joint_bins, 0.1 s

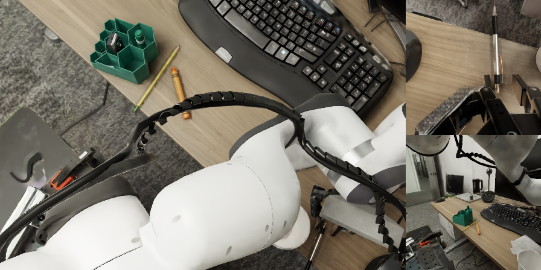R joints -12 68 -13 -61 -7 105 -37, 589 -290 31, -47 -17 -86, -36 93 1, 31. Camera 408 -121 1052, 13 13 -98, 71 -70 0

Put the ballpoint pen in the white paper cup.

128 128 128 128 128 128 128 92
